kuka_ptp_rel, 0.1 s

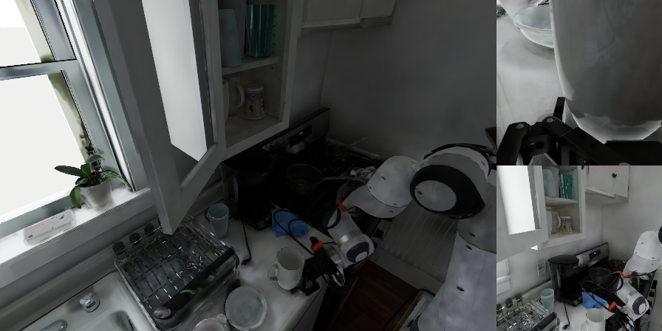R joints 6 15 -3 -155 110 111 10, 404 219 14, 35 89 -30, 93 -36 0, 87. Camera 100 621 855, 66 -50 -56, -60 -80 0

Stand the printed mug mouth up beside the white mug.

PTP_REL {A1 -0.91, A2 -1.79, A3 -1.26, A4 -0.72, A5 -2.85, A6 0.06, A7 -0.03}
GRIP(87.6)
